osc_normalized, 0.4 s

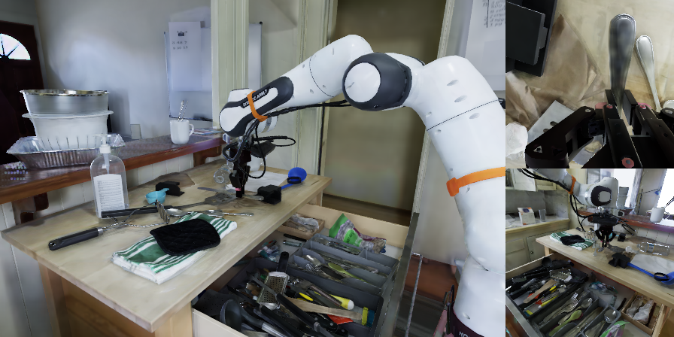R 706 -88 59, 1 0 -100, -37 93 -1, 16. Camera 26 629 430, 63 -73 -28, -75 -66 1

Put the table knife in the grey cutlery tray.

[0.001, 0.001, 0.006, 0.000, 0.000, 0.000, 1.00]
